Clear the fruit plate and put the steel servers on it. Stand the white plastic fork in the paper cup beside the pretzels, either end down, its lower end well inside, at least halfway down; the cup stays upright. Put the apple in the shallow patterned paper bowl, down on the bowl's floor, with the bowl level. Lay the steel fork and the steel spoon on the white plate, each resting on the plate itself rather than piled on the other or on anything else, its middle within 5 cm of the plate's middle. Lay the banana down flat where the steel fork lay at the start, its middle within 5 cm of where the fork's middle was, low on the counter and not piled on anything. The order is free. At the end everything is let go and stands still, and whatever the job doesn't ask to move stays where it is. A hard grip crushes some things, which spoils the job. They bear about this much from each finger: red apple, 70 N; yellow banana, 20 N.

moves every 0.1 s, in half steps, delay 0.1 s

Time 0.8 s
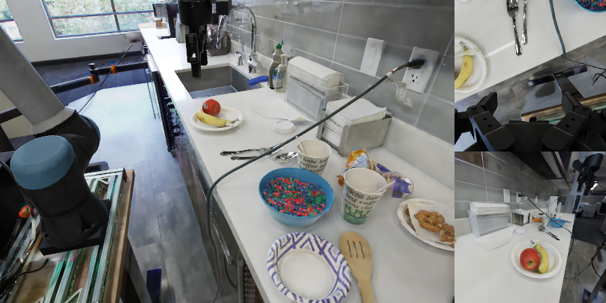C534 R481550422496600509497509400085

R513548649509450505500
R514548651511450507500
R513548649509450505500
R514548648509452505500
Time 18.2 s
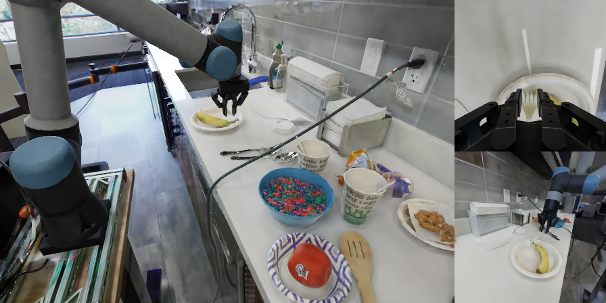C534 R499594464498598521403504475020

R522358436481458479490
R529368418482458478490
R540394390482458478490
R546412378482458478490
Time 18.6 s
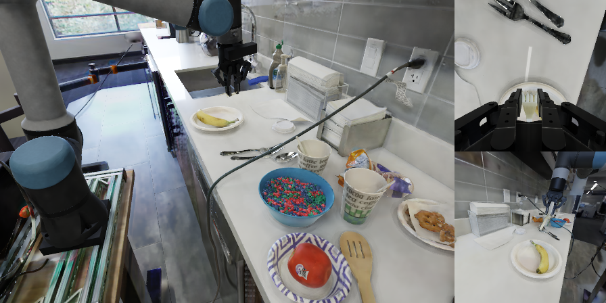C534 R504571450506599510414510450020

R551436366481460479490
R550448362482462481490
R552460358482464481490
R554464356482462481490
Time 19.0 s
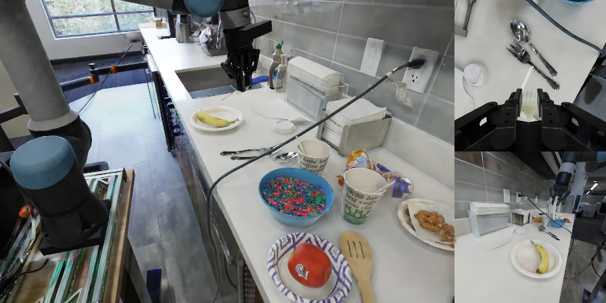C534 R513562425516599502431513429020

R559470360482462481490
R563472362482462481490
R570478364482464481490
R574482366482464481490
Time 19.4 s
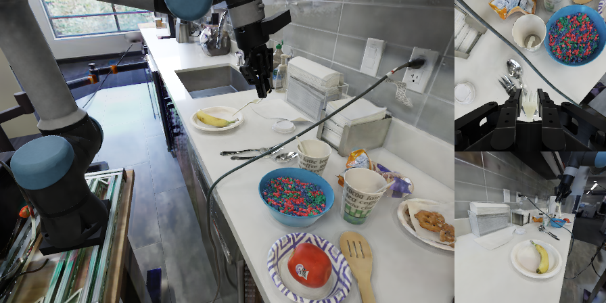C534 R525558400528596496451511413020

R582490369481464482490
R585496372481462482490
R585504382482464484490
R581506393485468484490
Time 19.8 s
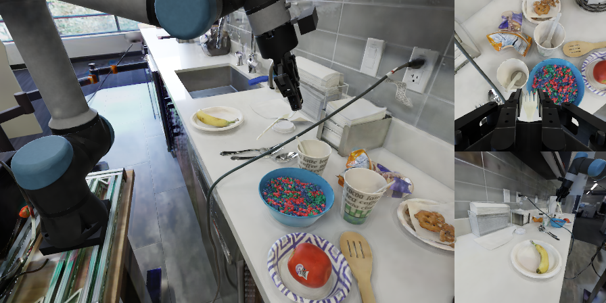C534 R540557377540591493474504404020

R562506421488476489490
R546500442492482491490
R524496473496492495490
R511496488
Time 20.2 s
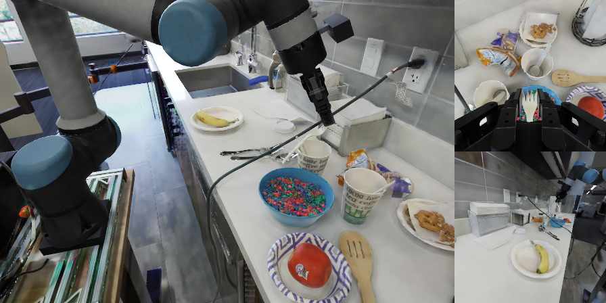C534 R549558365546589494486500401020

R503494500
R502494499
R502494499
R502494499
R501496502
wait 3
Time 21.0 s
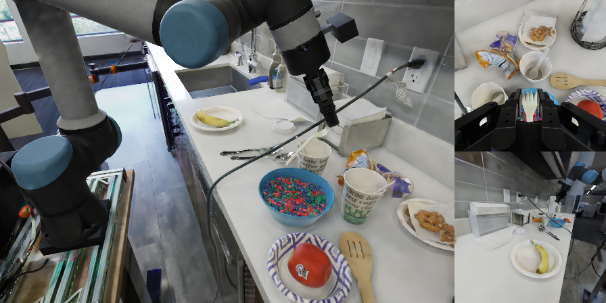C534 R549558365546588493486500401020

hold
R522492492499502493490
R546486486498504488490
R584476476495506478490
R603472471494508474490
R617474467494510467490
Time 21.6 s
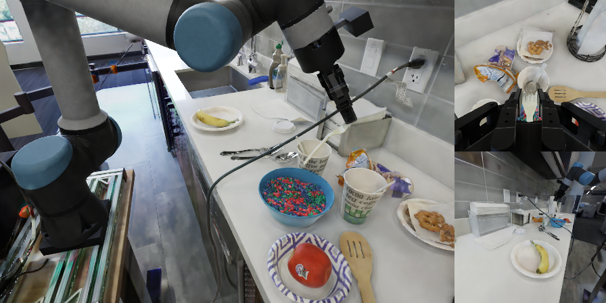C534 R562554362556582489483499402020

R616478465495512468490
R579522477495508478490
R542562489498504491490
R510596500
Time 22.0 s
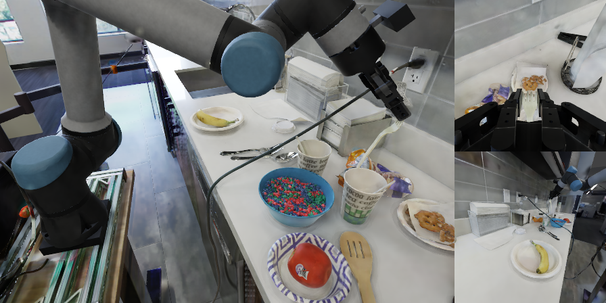C534 R578557357567572484477500403020

R506598501
R498594501
R498586501
R497570503
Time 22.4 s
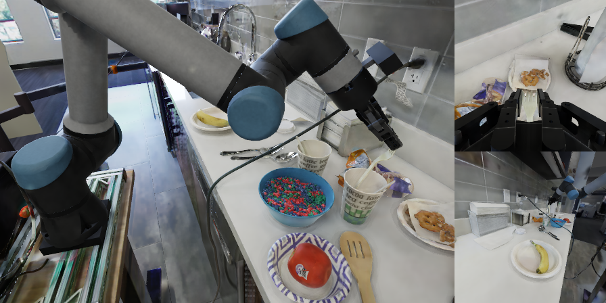C534 R578570357568572484477500403020

R498560501
R497550503
R497550503
R497536503
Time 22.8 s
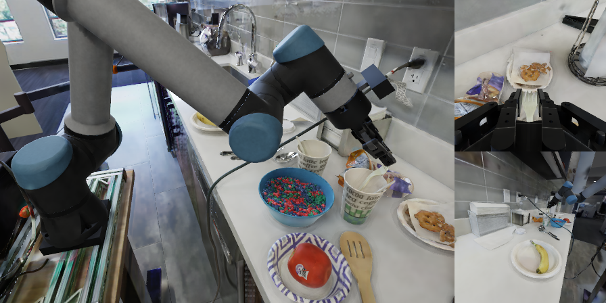C534 R578578357568572484477500403020

R497526503
R497512503501500502520
R497508503501500502520
R497508503501500502520
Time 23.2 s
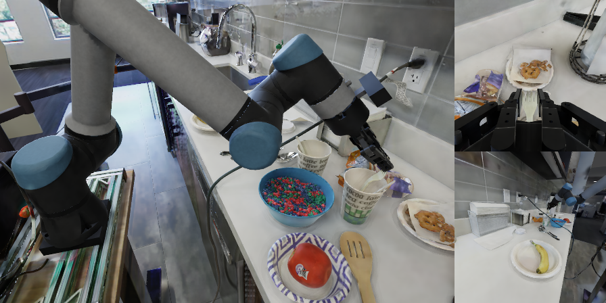C534 R578580357567572484477500403029

R497506500500500500512
R497506500
R497506500
R497508500
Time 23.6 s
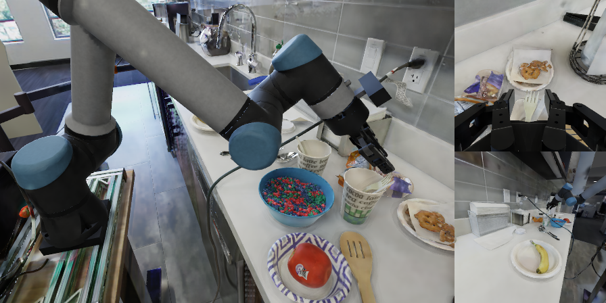C534 R578580357568572484477500403041

R498506501
R498504501
hold
hold
